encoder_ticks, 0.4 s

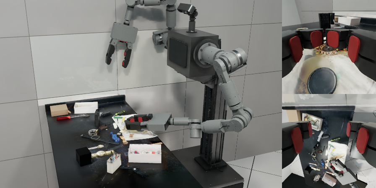R joints 79 107 64 90 -151 -73 -118, 379 -397 319, 28 2 -96, -96 -2 -28, 106. L joints -69 -74 150 -91 126 29 -121, 437 -5 39, 77 -62 -16, -63 -77 -5, 2. Camera 943 1678 870, -32 -88 -34, -94 34 0
2942,3267,2779,3074,326,1223,709,106,1265,1200,3754,1016,3478,2379,671,2

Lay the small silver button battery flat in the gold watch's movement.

2941,3265,2778,3071,325,1222,708,106,1287,1180,3721,1011,3514,2351,659,0
